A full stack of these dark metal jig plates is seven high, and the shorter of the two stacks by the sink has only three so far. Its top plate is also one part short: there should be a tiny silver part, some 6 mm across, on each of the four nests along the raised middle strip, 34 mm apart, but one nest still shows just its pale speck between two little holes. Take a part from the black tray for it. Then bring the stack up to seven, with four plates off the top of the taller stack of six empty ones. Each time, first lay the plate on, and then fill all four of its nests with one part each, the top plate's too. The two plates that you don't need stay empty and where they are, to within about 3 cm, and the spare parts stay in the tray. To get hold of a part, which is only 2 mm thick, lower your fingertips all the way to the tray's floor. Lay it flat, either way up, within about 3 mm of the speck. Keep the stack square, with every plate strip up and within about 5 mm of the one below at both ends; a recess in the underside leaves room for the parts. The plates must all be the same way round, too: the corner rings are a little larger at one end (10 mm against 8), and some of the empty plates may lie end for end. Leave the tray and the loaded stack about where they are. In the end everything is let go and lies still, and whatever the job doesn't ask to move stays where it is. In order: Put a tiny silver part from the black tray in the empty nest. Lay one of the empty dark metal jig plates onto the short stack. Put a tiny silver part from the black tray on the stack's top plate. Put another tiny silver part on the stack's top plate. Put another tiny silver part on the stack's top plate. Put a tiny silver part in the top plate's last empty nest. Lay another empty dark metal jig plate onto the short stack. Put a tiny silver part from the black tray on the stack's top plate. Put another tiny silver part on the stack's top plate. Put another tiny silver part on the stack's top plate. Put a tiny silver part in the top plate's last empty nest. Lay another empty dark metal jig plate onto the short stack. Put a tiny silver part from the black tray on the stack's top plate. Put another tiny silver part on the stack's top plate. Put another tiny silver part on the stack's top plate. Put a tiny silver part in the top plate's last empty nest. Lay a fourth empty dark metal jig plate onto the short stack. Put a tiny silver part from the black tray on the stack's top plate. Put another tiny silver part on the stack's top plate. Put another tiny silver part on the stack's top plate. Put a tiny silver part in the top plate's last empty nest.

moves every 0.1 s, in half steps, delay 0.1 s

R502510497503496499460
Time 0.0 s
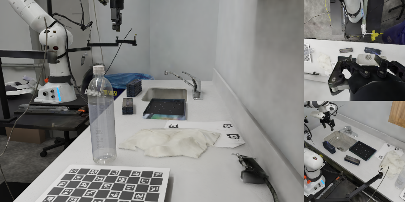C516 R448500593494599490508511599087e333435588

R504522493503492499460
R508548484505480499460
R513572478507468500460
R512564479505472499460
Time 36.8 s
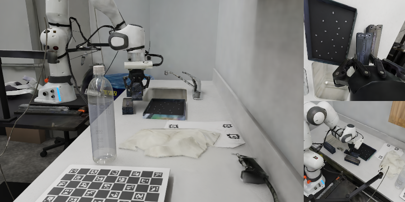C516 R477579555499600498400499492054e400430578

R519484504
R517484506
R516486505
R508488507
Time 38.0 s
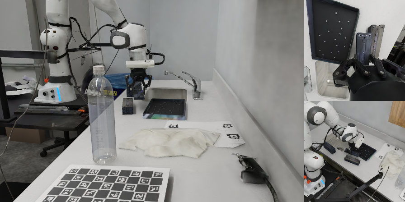C516 R479578555500600500400500492054e400430578

hold
hold
hold
hold
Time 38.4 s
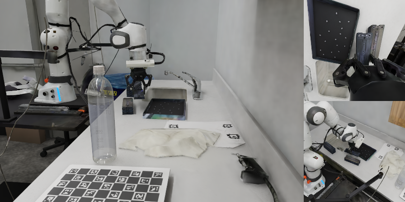C516 R479577555500600500400500492054e400430578

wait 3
R485502493
R475504487
R454506472
R443506466
R446504465
R453506465
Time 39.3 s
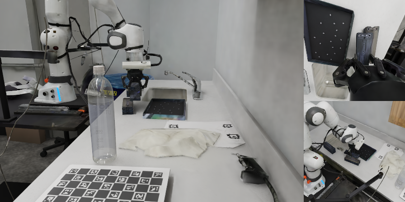C516 R474579552498600501400498494054e398430577

R461506467498496496490
R469508470496496495490
R476508474496496495490
R484512476497496493490
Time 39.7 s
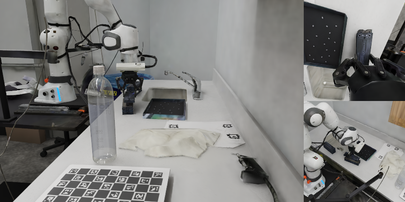C516 R468580549497600502400497494054e396429576

R491514480497496493490
R494518483496496495490
R499516486496498495490
R502516485496498495490
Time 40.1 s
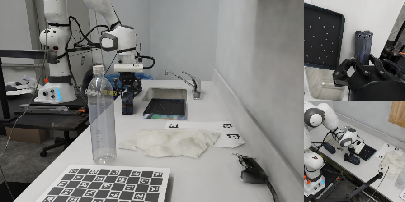C516 R465581548498600502400498493054e396429575

R505516484496498495490
R505516484496498495490
R505518484
R504518486
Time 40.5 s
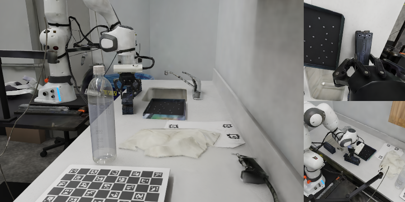C516 R465581548498600502400498493054e396429575

R504518486
R504516486
R505516487
R505516487
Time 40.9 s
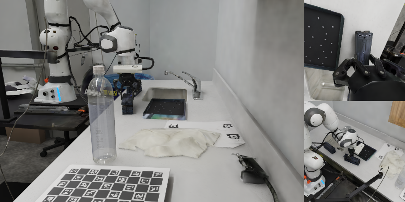C516 R465582548498600502400498493054e397429575

R505516487
R504514489
R502510492
R504506498
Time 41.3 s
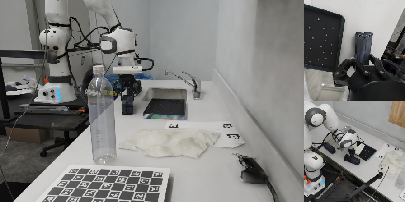C516 R465584547499600500400499493054e398430575

R504504498
R504502498
hold
hold
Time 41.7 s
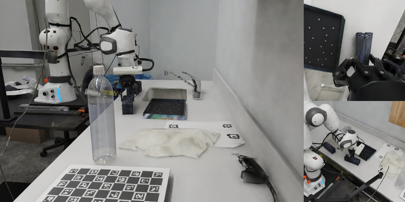C516 R466584547500600500400500493054e399430575

hold
hold
hold
R502500501500500500516
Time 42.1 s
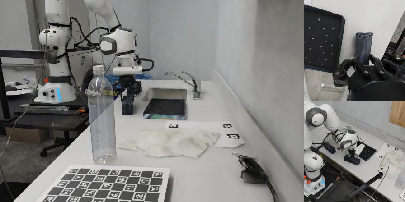C516 R466584546500600500400500493054e399430575

R502500501500500500516
R502500501500500500516
R500500500502500501511
hold
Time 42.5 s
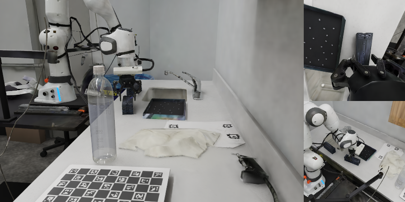C516 R466584546500600500400500492069e399430575

hold
hold
hold
hold
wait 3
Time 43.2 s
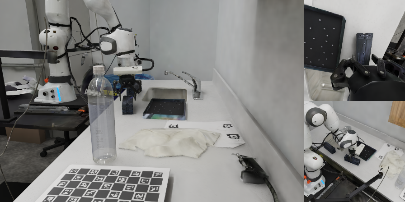C516 R466584546501600500400501492070e399430575

R499488502
R500474500
R509444501
R516416500
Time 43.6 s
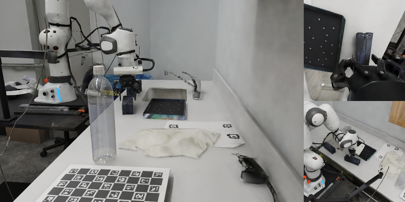C516 R466583547499600501400499492070e398430575

R536412498498514499460
R550422498497530498460
R568452496497538498460
R578482498495542501460
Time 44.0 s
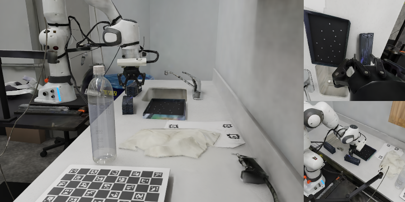C516 R473573547500600502400500499052e393428575

R573502499496538502469
R582520500497538505479
R589530500498540503489
R588530501498538503500
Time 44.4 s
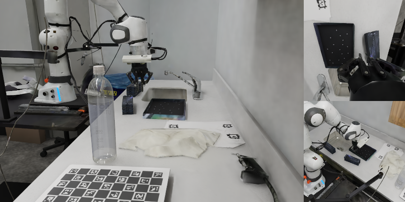C516 R483571546501600501401501517018e398430576

R592532502498540503500
R597532502498542503500
R590530502498538503500
R595530501496538502500
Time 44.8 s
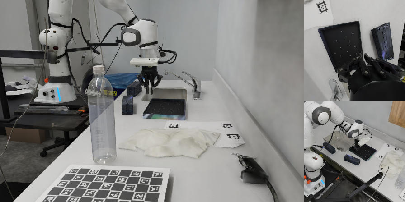C516 R494574546501600501405500533017e408434576

R598530500496538502500
R595528501497538501500
R597534502497538501500
R596538499496538502500
